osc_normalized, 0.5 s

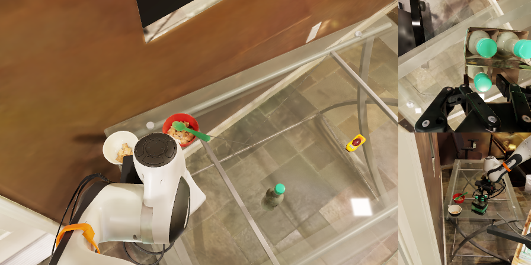R 474 -31 155, 0 0 -100, 100 1 0, 52. Camera 266 -104 958, 45 1 -89, 2 -100 -1

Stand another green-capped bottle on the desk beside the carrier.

[0.000, -0.003, -0.006, -0.001, 0.005, 0.000, 0.73]
